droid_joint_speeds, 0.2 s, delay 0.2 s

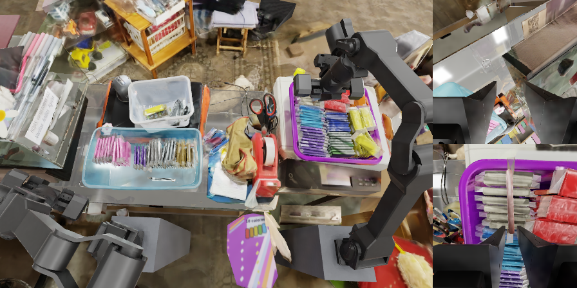R joints 10 121 109 -71 1 11, 431 -225 189, 12 1 -99, -1 -100 -1, 15. L joints 71 63 28 -25 18 -90, 135 520 137, 45 35 -82, 28 82 50, 34. Camera 15 80 790, 38 0 -92, 4 -100 2

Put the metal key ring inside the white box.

[0.03, -0.17, 0.31, -0.48, 0.00, 0.03, 0.82, -0.08, 0.82, -0.33, 1.30, 0.16, -0.13, 0.60]
